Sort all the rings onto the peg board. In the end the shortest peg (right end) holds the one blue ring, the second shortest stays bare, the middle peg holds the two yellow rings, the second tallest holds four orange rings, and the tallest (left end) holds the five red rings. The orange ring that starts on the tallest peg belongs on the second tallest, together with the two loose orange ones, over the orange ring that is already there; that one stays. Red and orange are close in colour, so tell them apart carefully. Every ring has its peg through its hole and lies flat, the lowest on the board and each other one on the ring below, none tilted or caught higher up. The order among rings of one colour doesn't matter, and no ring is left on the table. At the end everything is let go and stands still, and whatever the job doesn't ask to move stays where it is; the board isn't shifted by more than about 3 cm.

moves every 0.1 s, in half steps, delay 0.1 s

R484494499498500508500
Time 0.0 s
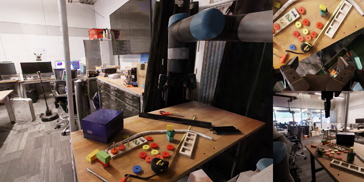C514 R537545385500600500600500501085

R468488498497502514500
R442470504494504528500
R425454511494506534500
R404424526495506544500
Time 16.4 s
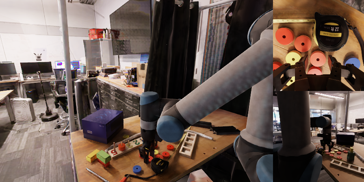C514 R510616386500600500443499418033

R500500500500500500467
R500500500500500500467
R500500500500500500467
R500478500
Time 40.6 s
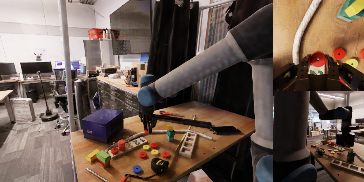C514 R508597424500600500555500417033

R386454431
R380476426
R377496422
R379498422500498500490
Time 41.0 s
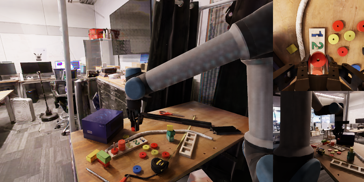C514 R488592410500600500555500417033

R392502431
R404504440
R436512460
R458518473
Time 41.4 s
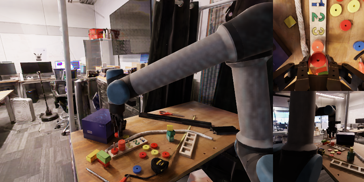C514 R470592399500600500556500417033

R483522491
R490524495
R498520500
R498520500
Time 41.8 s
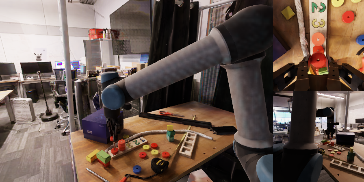C514 R468596398500600500556500417033

R498512500
R500508500
R500504500
R500504500
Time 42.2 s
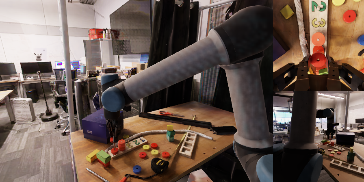C514 R468597398500600500556500417033

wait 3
R502508500
R502514500
R502514500
R500512500
R500510500
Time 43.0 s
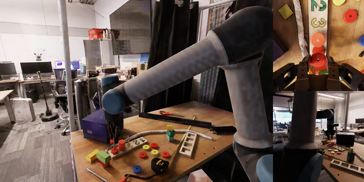C514 R468599398500600500556500417033

R502510500
R502508500
R502508500
R500506500
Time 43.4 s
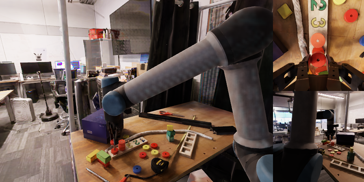C514 R468600398500600500556500417033

R500504500
hold
hold
R500518500
R500534500
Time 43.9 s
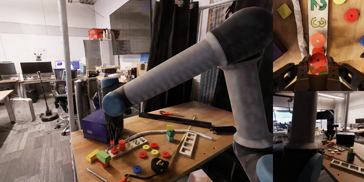C514 R468601398500600500556500417033

R502548500
R502548500
R500534500
R500520500
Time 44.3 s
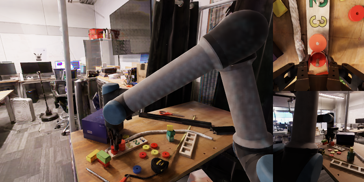C514 R468609398500600500556500417033

R500508500500498500517
R500504500500498500517
R500502500500500500517
R500502500500500500511
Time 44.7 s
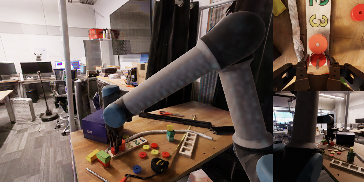C514 R468610398500600500556500417049

hold
hold
hold
hold
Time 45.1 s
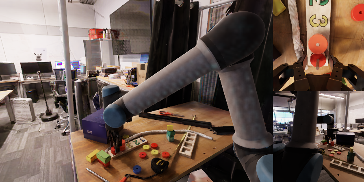C514 R468610398500600500557500418050

R504478500
R506454502
R530438508
R551438515500498500500
R591458526500496500500
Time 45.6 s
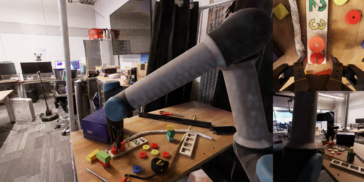C514 R473602399500600500557499418050

R614478533
R634494536500494502495
R636494537502494502495
R636494537502494502500
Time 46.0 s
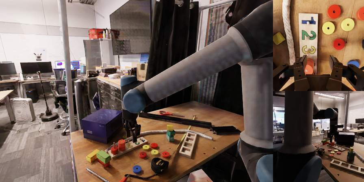C514 R495600405501600499560499420045

R634496536
R610516529500496500500
R587536523
R545544513
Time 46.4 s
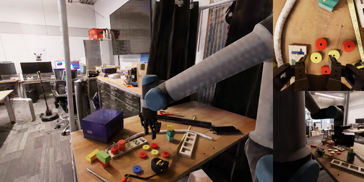C514 R516603410501600500561499421045

R524540507
R504522500
R504510500
hold
